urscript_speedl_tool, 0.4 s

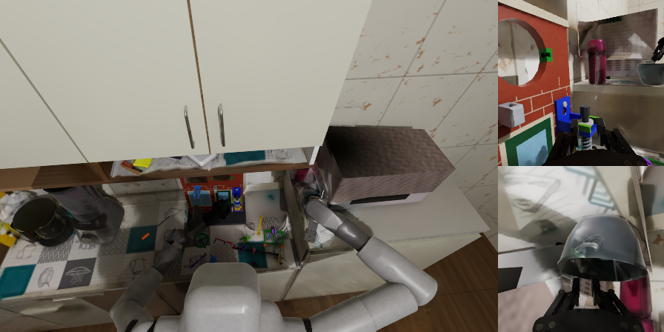R 317 923 559, 32 77 55, -92 11 37, 16. L -69 1012 612, 80 -27 54, 55 -2 -83, 25. Camera 1231, 2 77 63, 100 -2 0

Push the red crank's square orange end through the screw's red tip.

speedl(in_tool([0.023, 0.005, 0.060, 0.15, 0.10, 0.07]), a=5) # right
rq_move(199) # right
speedl(in_tool([0.000, 0.000, 0.000, 0.00, 0.00, 0.00]), a=5) # left
rq_move(168) # left
